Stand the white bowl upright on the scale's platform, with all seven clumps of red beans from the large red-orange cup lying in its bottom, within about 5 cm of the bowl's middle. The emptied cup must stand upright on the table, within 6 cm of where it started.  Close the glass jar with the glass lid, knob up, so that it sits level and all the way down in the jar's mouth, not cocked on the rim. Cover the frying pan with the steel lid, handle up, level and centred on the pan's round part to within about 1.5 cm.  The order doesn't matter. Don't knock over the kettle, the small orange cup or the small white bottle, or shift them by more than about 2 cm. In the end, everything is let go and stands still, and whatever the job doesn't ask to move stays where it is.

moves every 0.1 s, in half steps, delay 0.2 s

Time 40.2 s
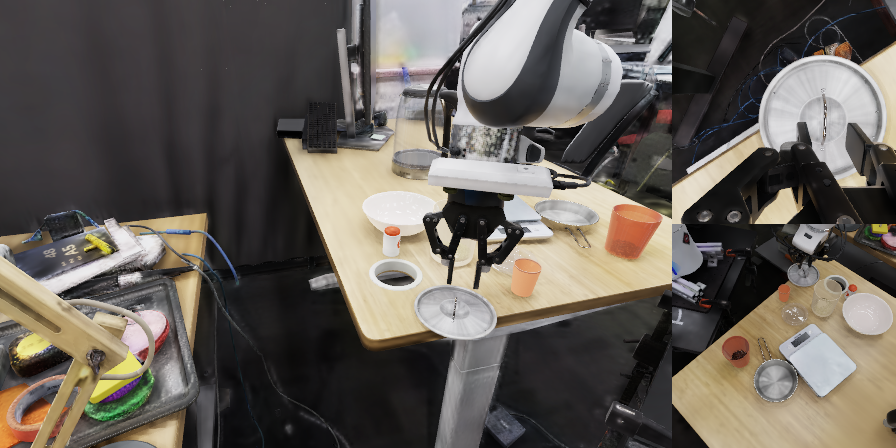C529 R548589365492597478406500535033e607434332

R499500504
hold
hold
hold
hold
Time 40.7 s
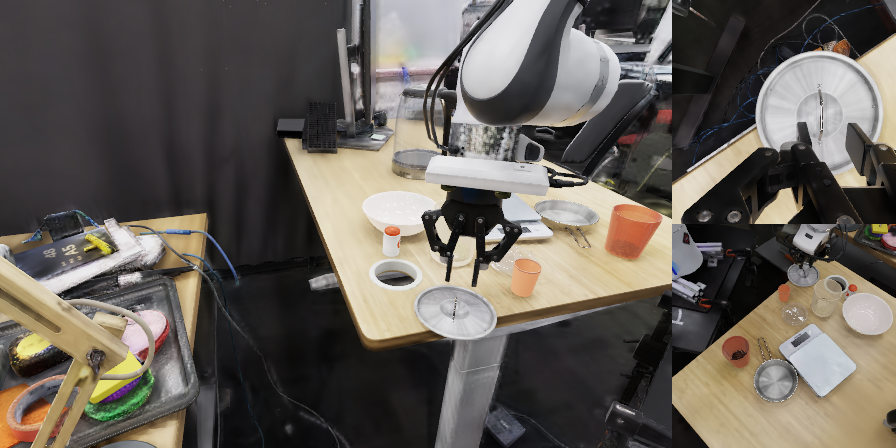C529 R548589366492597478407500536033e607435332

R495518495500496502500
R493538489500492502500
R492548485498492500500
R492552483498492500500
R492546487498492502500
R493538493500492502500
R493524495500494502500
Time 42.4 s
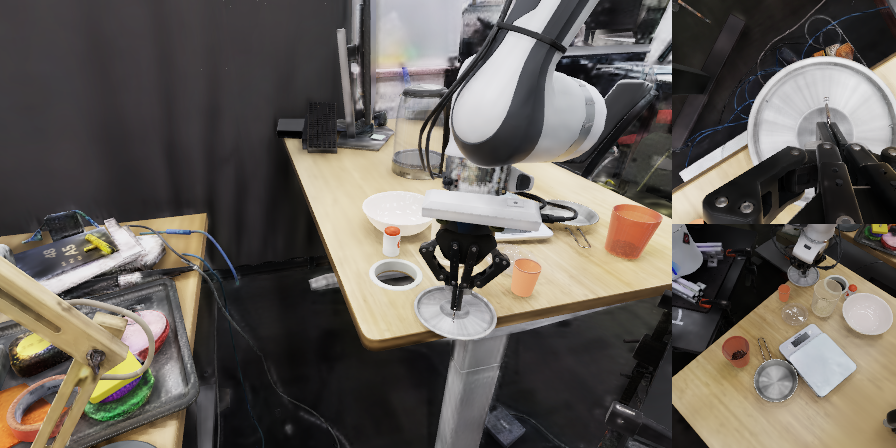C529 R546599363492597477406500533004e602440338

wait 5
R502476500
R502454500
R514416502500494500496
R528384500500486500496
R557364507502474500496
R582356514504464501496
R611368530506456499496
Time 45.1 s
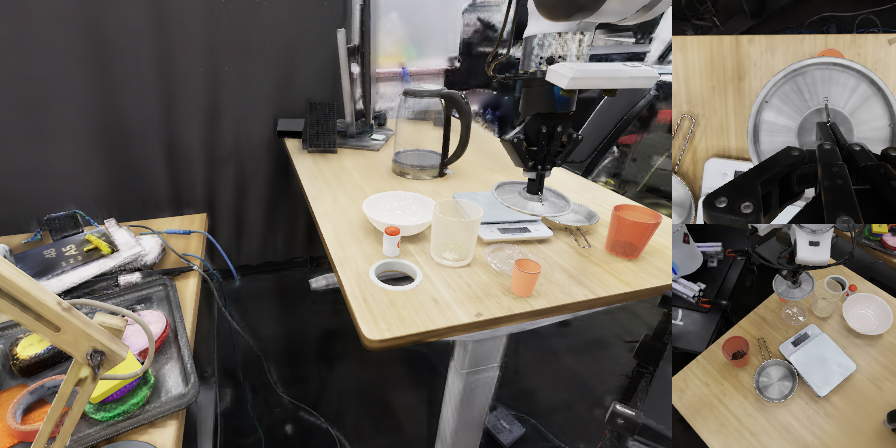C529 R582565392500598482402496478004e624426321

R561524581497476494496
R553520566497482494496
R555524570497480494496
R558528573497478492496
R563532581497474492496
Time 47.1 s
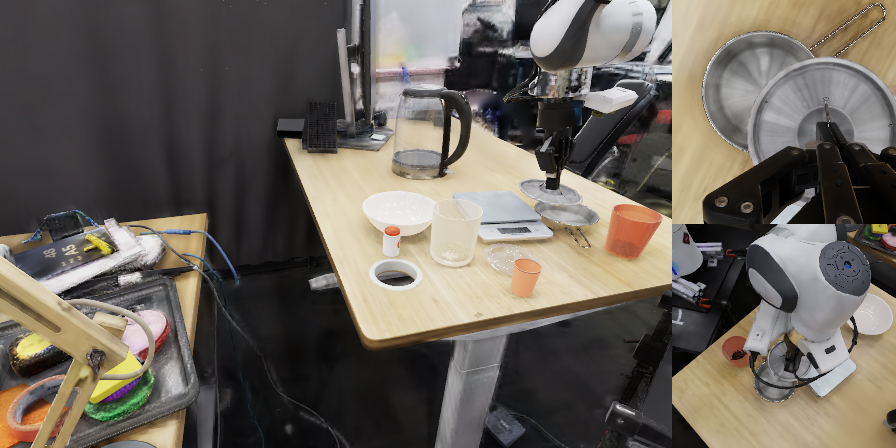C529 R613581432508599486424497435004e625441351

R530524530503486496496
R528522527501486496496
R528524527501486496496
R528524527503486494496
R528526527503486494496
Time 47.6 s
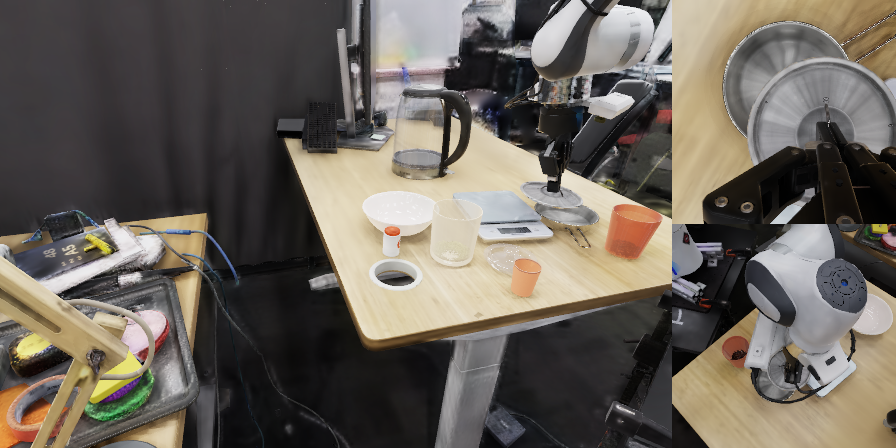C529 R616585436508599487429497430004e626443354

R527526523503488494496
R525520521501490496496
R522516517501492496496
R520512518501494496496
R518510516501496496496
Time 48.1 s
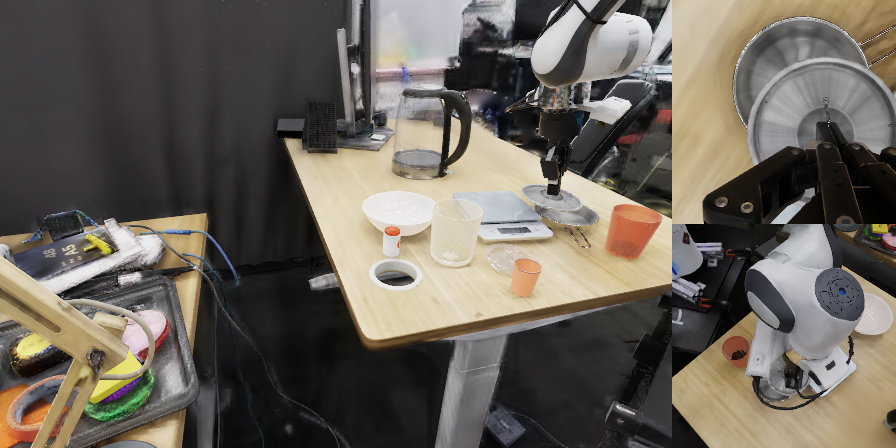C529 R617587438509599488432498426004e626445356

R516510514501496496496
R516510512501496496496
R515510510501496496496
R511508509
R507504505
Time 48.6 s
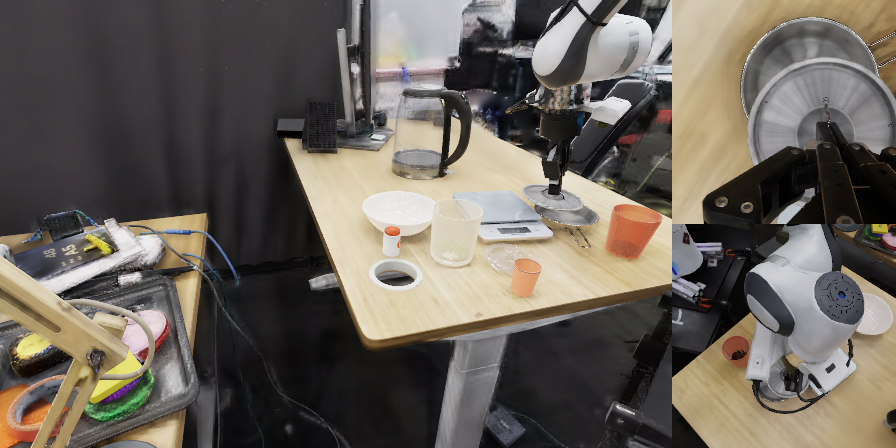C529 R619588439510599489433498425004e626446357

hold
hold
hold
hold
hold
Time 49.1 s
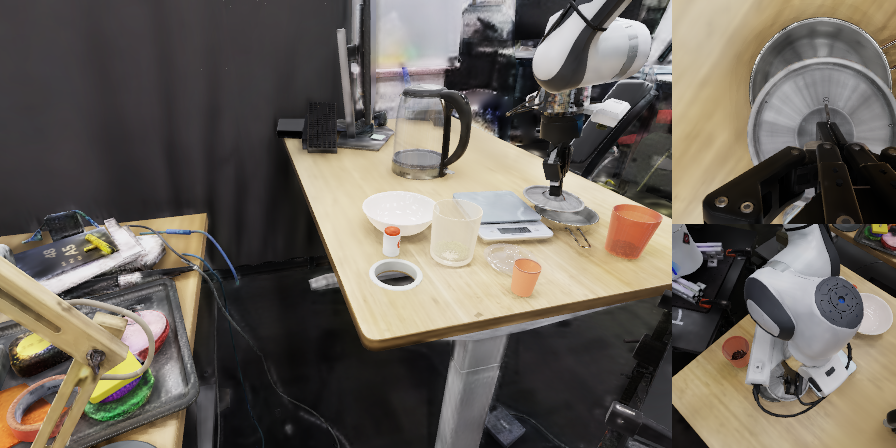C529 R620589440511599489434499425004e626447358

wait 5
R509502491499500496496
R518504484499500494496
R525508477
R526510468
R522510469
R519508471
R513504476
R510504481
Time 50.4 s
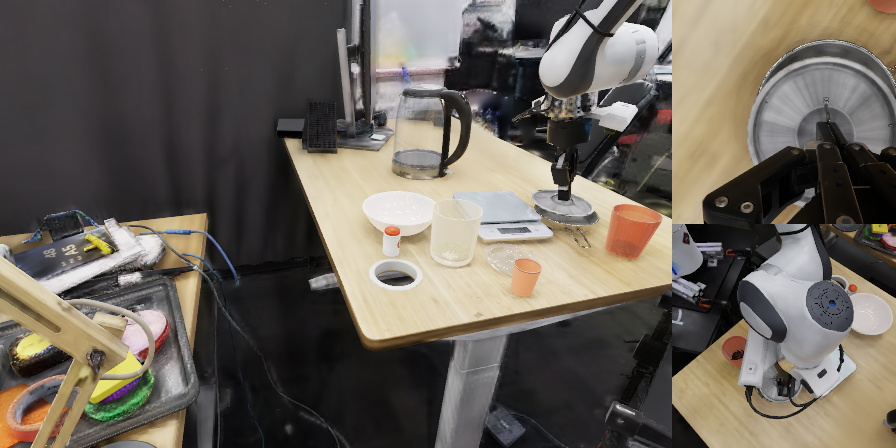C529 R624591438514598489435500424004e627447358

R504504485
R502504488
R500508488498500496496
R501512490495500495496
R501518490493502491496
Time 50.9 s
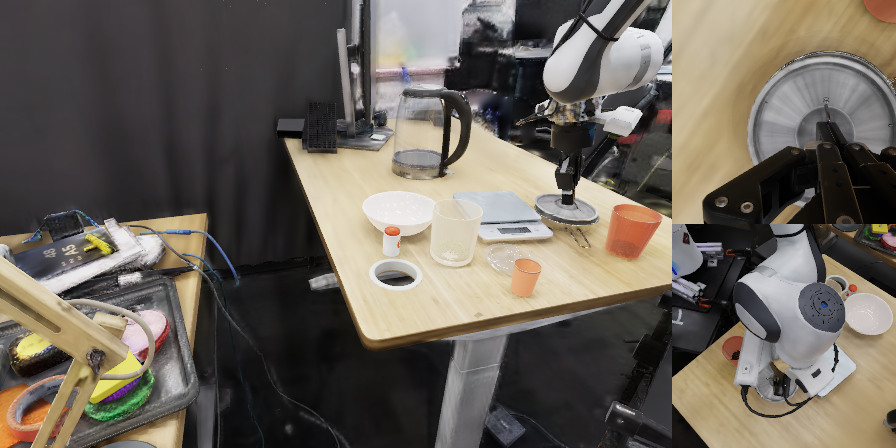C529 R625592436514598489435501424004e627447358

R501522490488502487496
R499518494488502487496
R498514500493502491496
R500508502495504495496
R502506502495504495496
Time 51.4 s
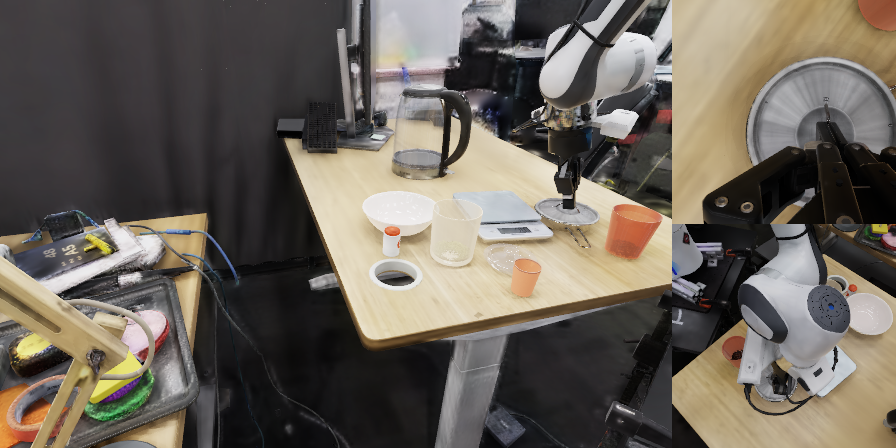C529 R626594435518597486435501424004e625448359

R504506499496504497496
R502506500496502497496
R500506500
R500506500
R500506500
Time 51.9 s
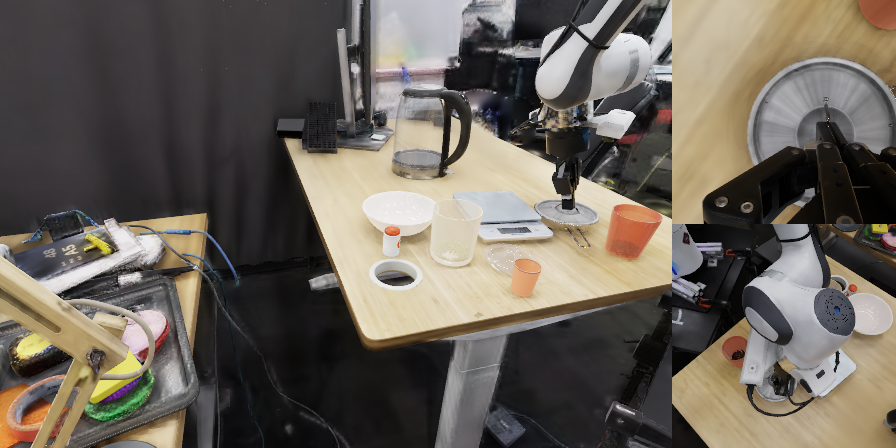C529 R626594435520597484435501424004e625449360

R500506498
R500506498
R500506498
R500506498
R500500500
R500496500
R500496500500500500523
R500496500500500500523
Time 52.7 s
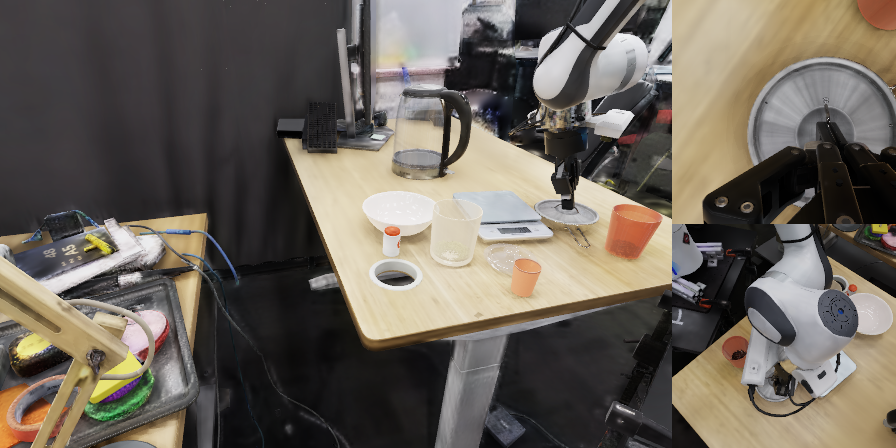C529 R626594435520596483434501425004e624449360

R500496500500500500520
R498492502502500500511
R499488504
R498486502
R498488500
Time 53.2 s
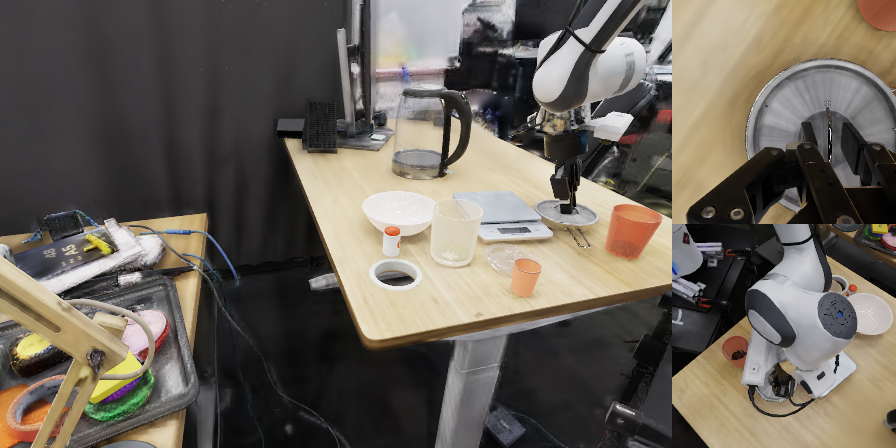C529 R626596435521596483434501425027e624450361

R500488498
R500490498
R501492496
R501494494
R501498492
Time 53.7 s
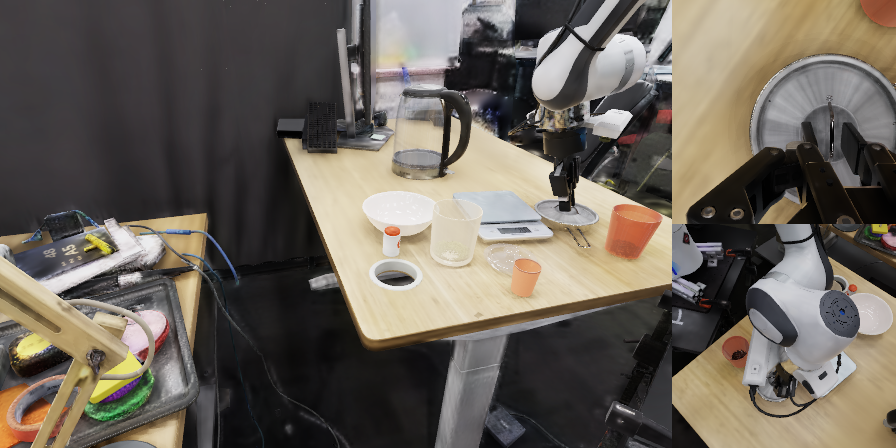C529 R626594436521596484434502425027e624450360

R497484492
R494470497
R479454491500502502500
R465442480501504504500
R449444460503506508514
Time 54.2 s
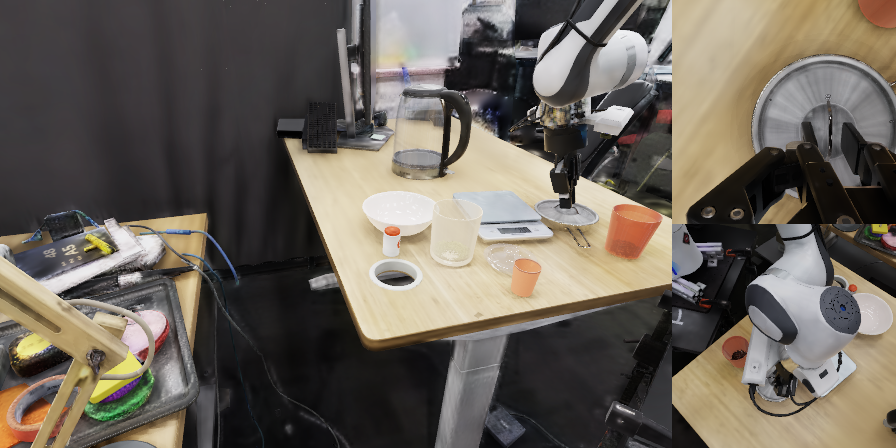C529 R625592436521597485434502425027e624448359

R436448440505510509514
R435458432504512512511
R430472424506514515512
R430486422510516517510
R431496420512516517510
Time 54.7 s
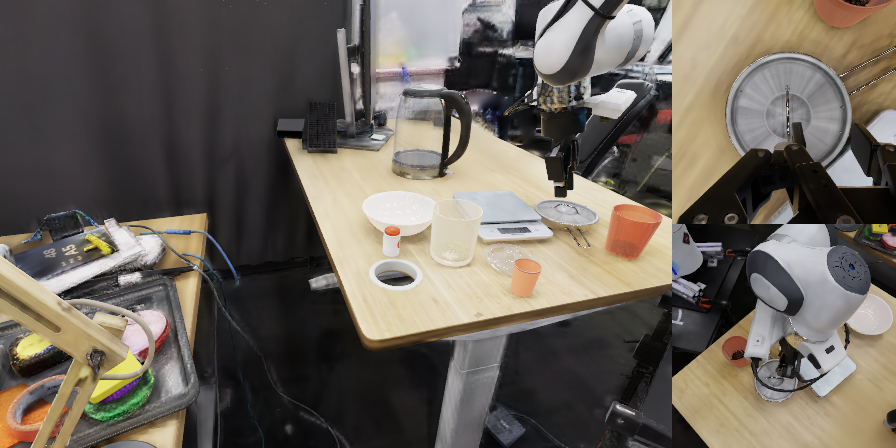C529 R617583430519597486432503427041e623441351

R429506418512516517507
R425508421512516517500
R424510427510514517500
R423510431510514515500
R421510434510512515500
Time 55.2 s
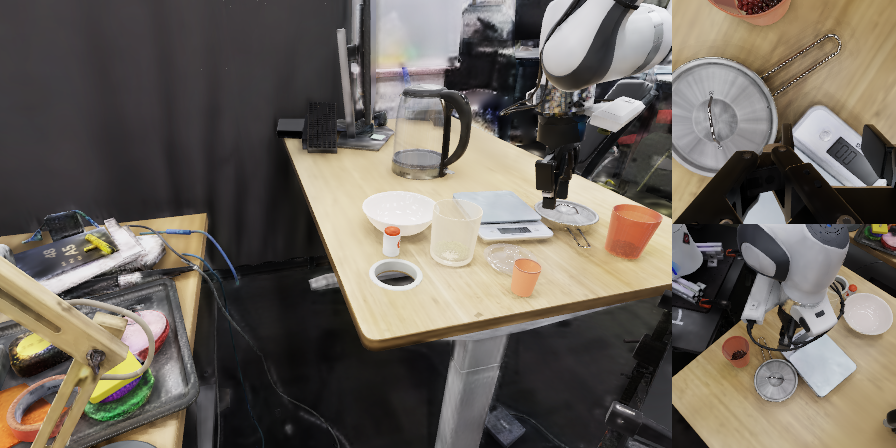C529 R606583416511599492426503432055e623435342

R421510437510512513500
R424508445508510513500
R432506454505510511500
R441504465505508509500
R450502474505508509500
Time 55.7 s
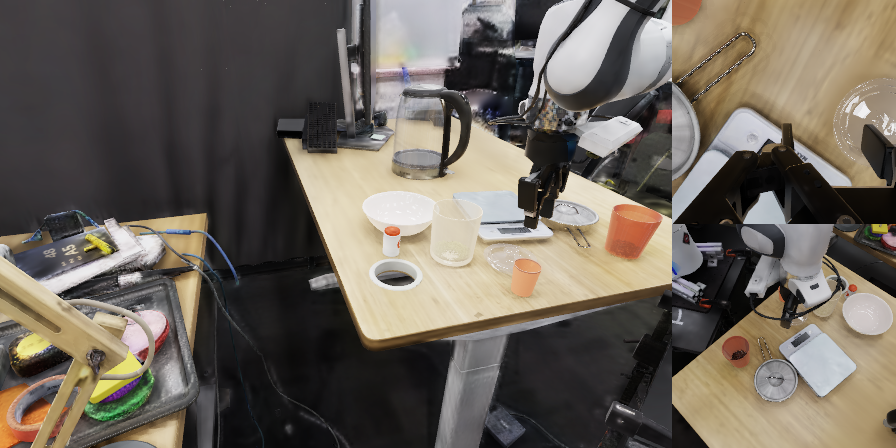C529 R592586404506600496423502436055e620433337

R459500481505508507500
R466500486503506508500
R468500490503506508500
R471500492503506508500
R471500494503506506500
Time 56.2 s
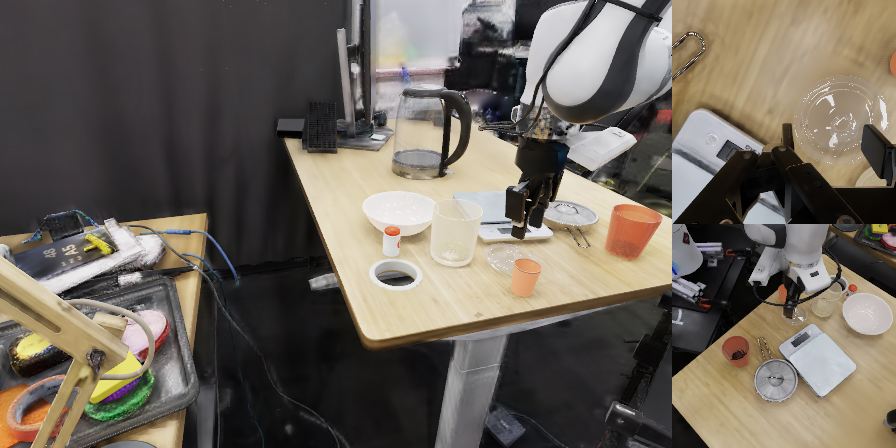C529 R586588398503600499422502438055e618433336

R471500492501504506500
R471500494501504506500
R475500497501504506500
R482500500501504506500
R484498502501504506500
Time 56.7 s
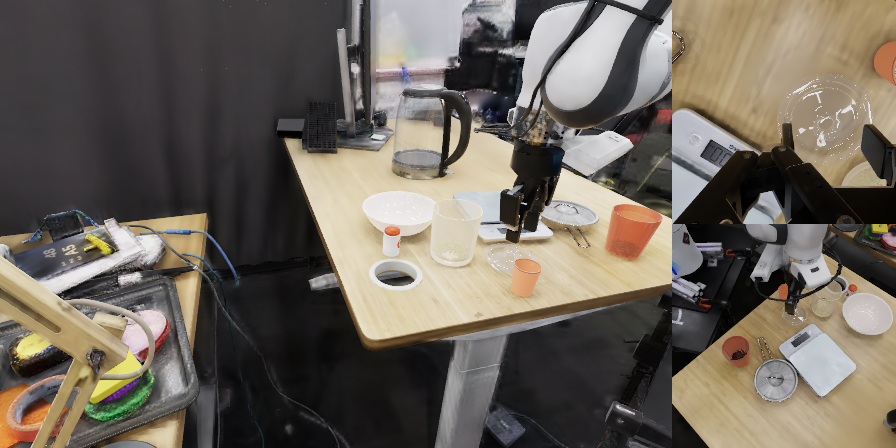C529 R583588396502600499421501438055e617433335

R486498504501504506500
R486498504501504506500
R486498504501504504500
R490498503
R494500503
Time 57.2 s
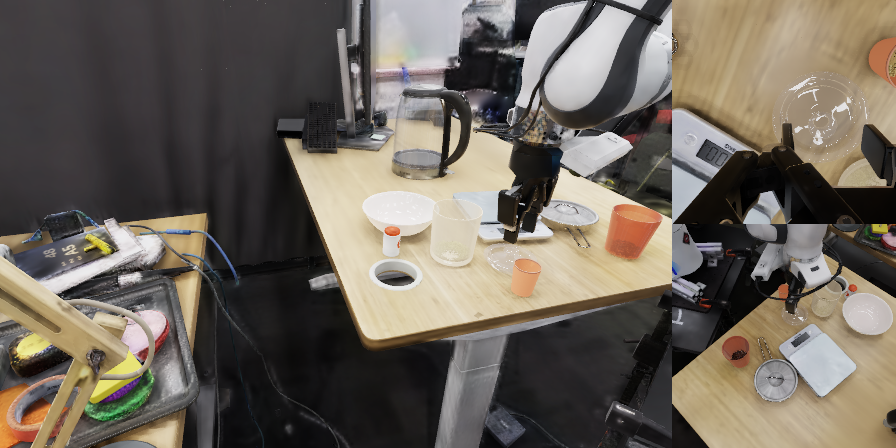C529 R581588396501600500420501440055e617433335

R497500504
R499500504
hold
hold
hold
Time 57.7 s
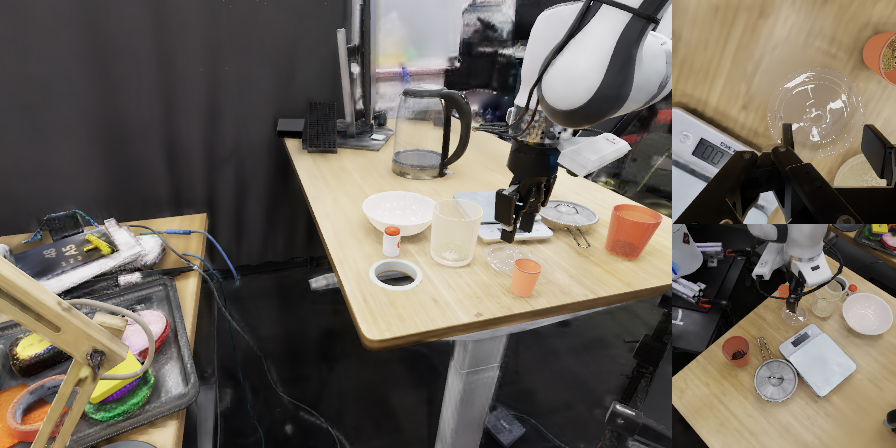C529 R580588396500600500420500440055e617433335

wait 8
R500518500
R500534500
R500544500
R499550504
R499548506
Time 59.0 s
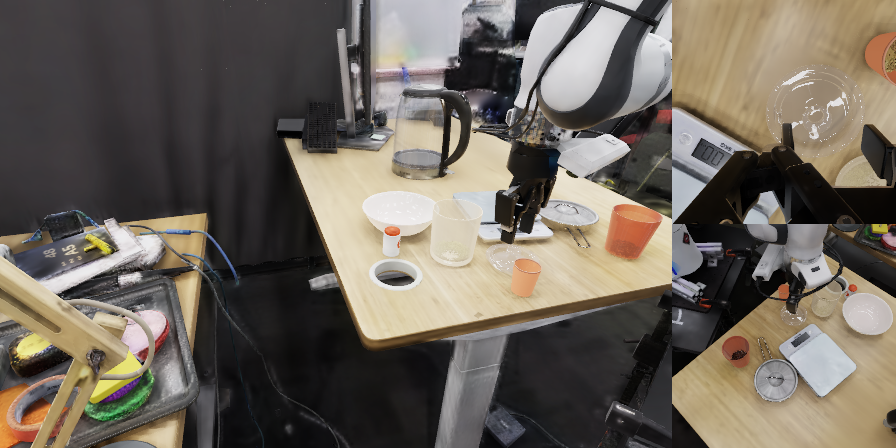C529 R581589396500600499420500440055e617434336

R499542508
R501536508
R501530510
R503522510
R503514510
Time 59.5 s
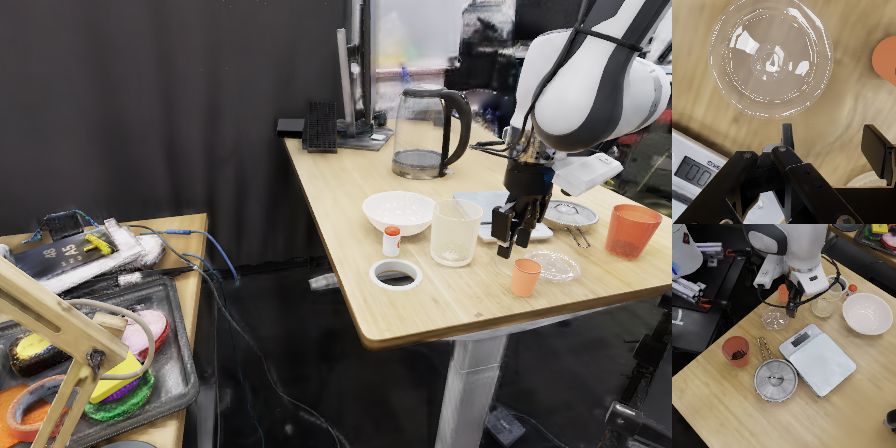C529 R580596395500600498420499440055e614437341

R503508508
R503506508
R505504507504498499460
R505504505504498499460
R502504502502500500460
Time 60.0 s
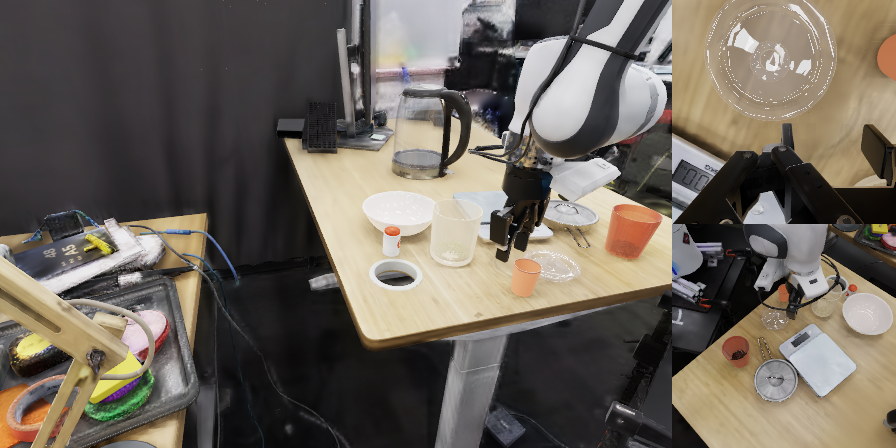C529 R580598396499600499420499440053e613438343

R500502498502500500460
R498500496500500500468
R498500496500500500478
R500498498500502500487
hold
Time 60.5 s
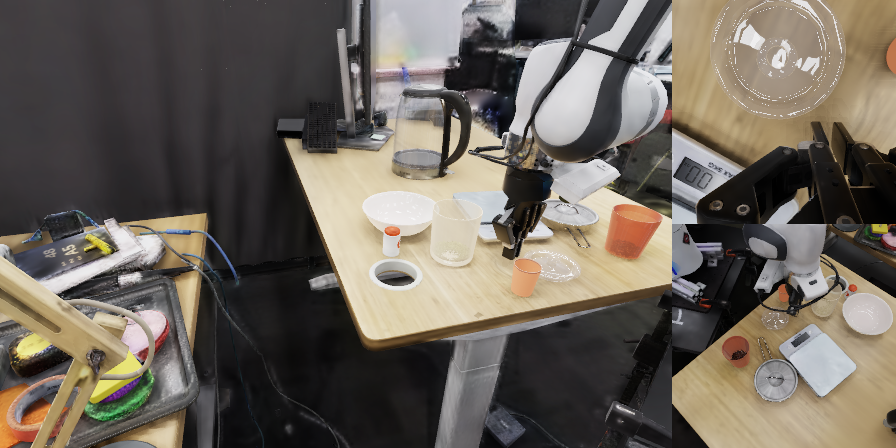C529 R580599397499600500420499439008e613439344

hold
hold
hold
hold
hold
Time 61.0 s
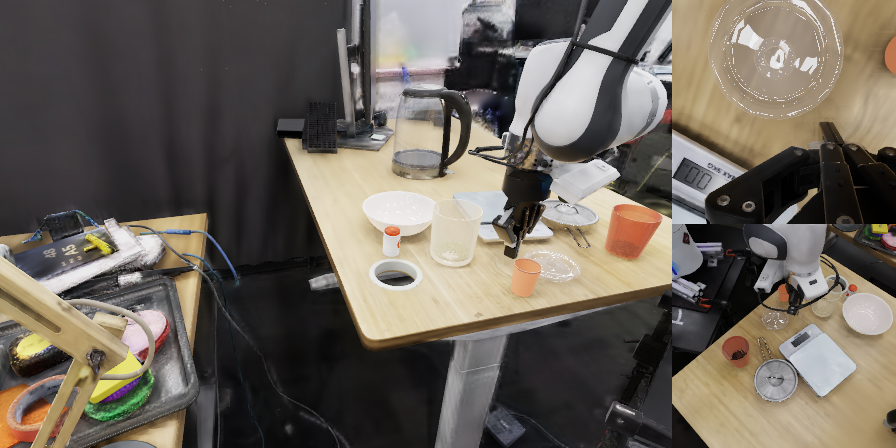C529 R580599397499600500420499440000e613438343

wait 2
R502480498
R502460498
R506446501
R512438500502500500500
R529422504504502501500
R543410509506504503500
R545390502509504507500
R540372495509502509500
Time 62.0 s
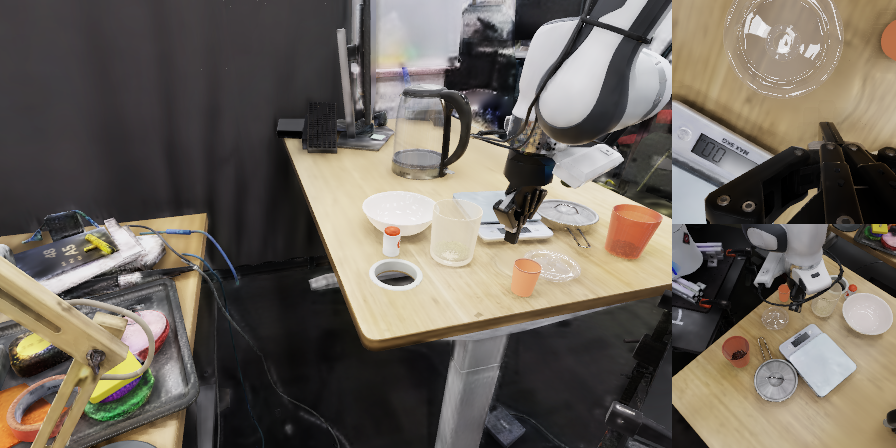C529 R580592399499600503420501440000e615436340

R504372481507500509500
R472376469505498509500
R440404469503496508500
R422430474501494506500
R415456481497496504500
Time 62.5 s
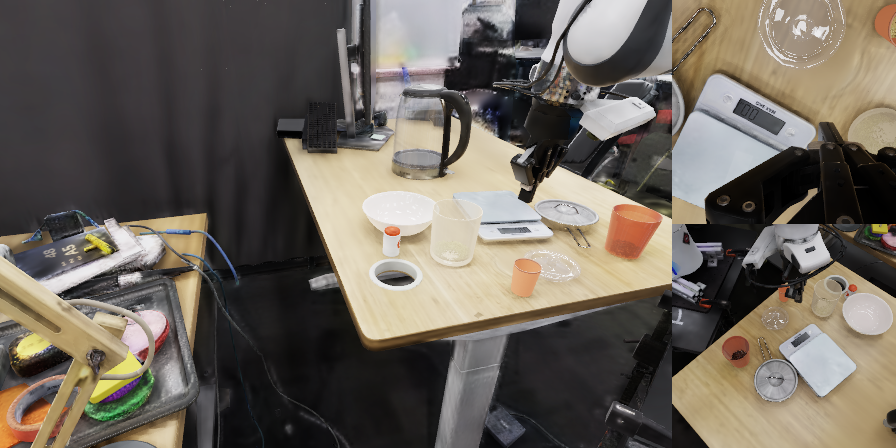C529 R583571402494599511418501443000e624427323

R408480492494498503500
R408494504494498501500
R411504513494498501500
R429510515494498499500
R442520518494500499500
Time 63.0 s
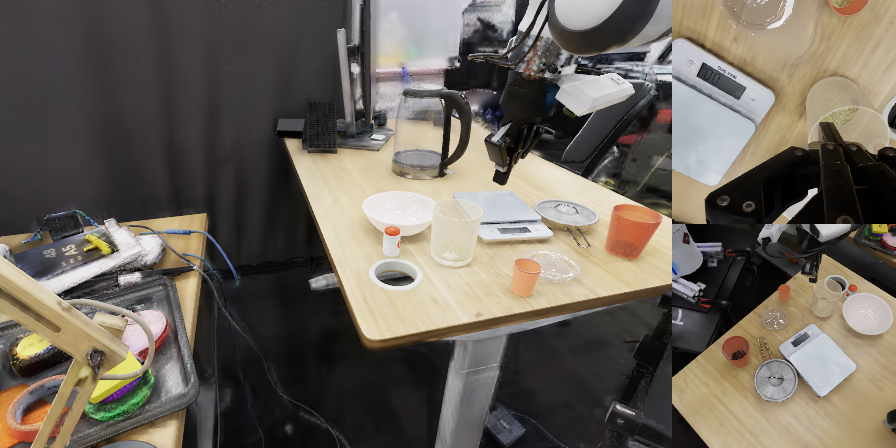C529 R568563400491599513420501441000e624426317

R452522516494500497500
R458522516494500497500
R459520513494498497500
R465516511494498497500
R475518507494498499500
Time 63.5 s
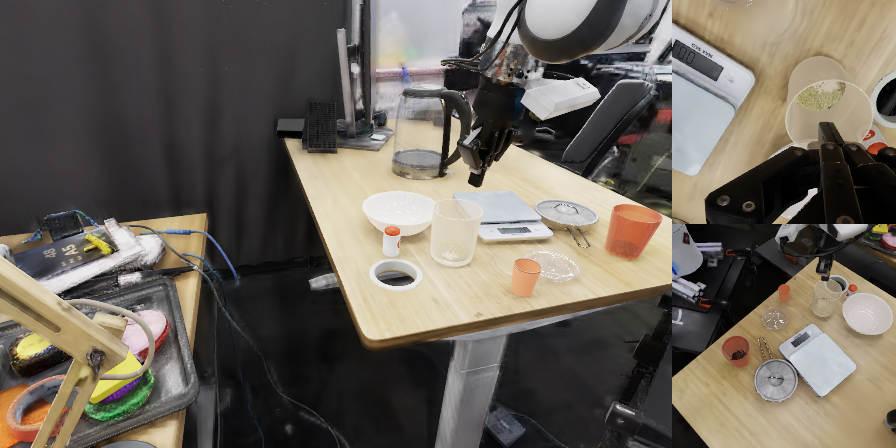C529 R560566402491599512420500440000e620428323

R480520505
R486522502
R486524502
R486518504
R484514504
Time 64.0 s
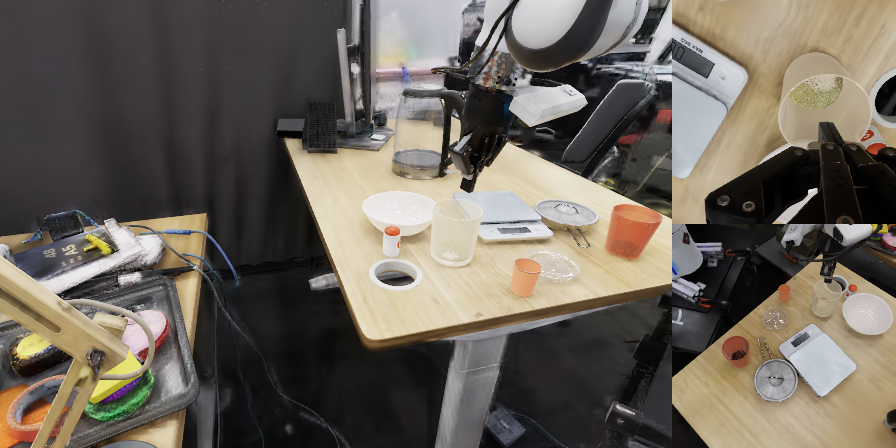C529 R558568403492599511420500440000e618429326

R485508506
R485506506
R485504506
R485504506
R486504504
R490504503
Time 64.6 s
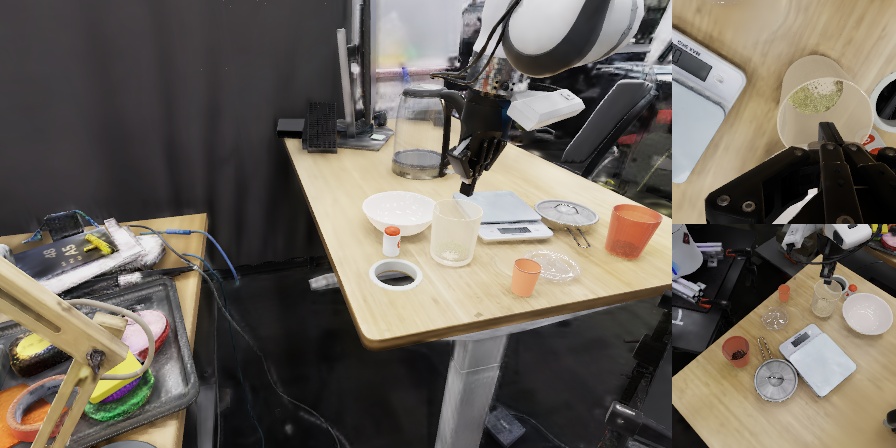C529 R558570403492599510420500440000e617430328

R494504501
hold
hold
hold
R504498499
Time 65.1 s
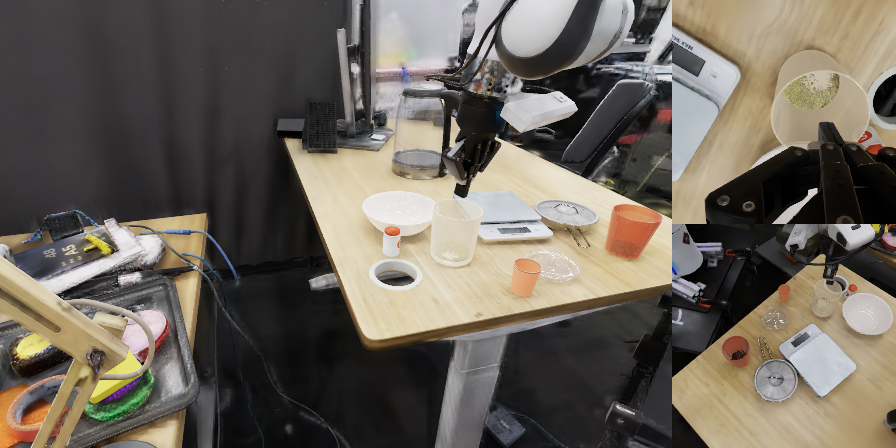C529 R556571403492599510420499440000e616430329

R504498499
R504498499
R504498499
R504498499
R504498499
R504498499
R519492493500498498514
R536488485498496498508
R563486476496492497525
R586484465493488495516
R584484461494488497516
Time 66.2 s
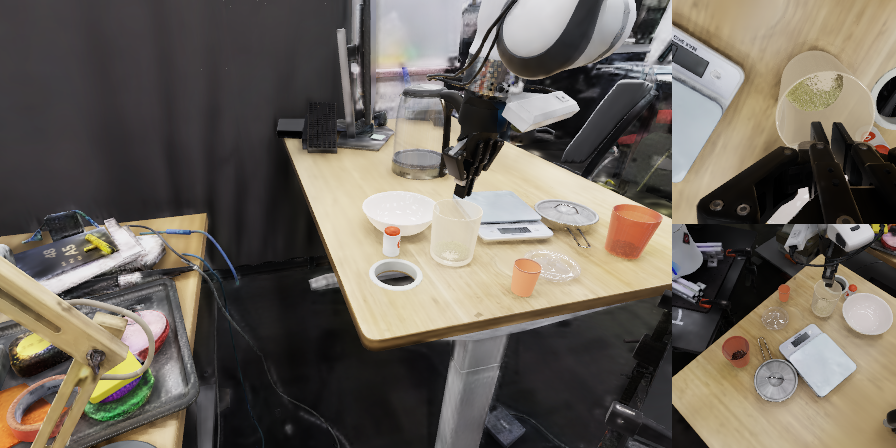C529 R558571404492599510420499440012e617430329

R587494459494486497528
R589504456492484497521
R591514456492484497519
R591526458492486497515
R590536462492486497506
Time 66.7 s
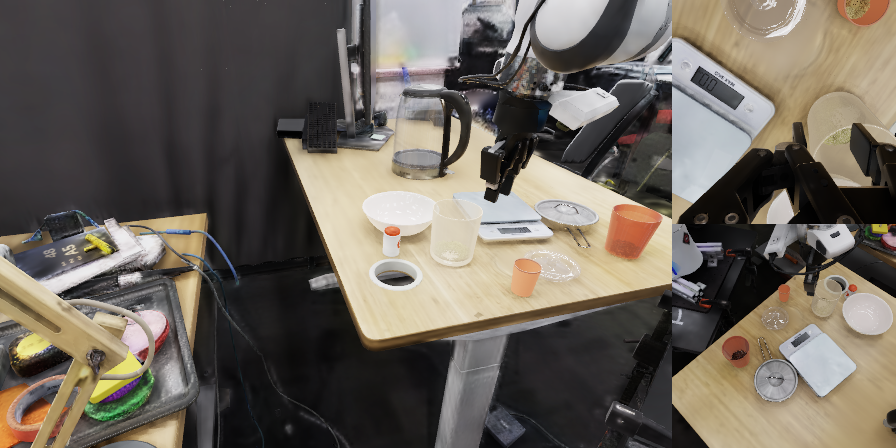C529 R572571400495600506425500434044e621428324

R582540465494486497505
R571544471496488499500
R559544476498490498500
R548542480500492500500
R538538485500492500500
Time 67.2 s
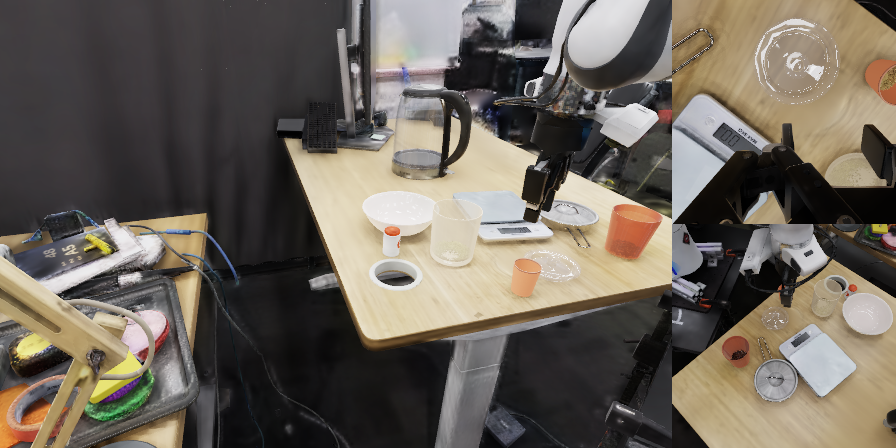C529 R587578394498600501430499429055e624427324

R533532490500492500500
R528528494500492498500
R522524497500492498500
R520524497502494498500
R518524498502494500500
